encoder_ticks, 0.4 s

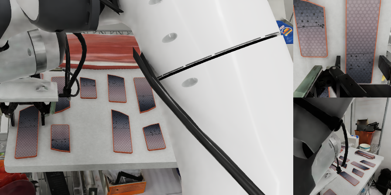R joints 28 49 -2 -97 2 146 22, 595 287 37, 0 -1 -100, -3 100 -1, 65. Camera -126 180 744, 74 -18 -64, -13 -98 13
2365,2607,2022,940,2070,3712,2299,65

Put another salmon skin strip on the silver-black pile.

2365,2607,2022,940,2069,3715,2300,61
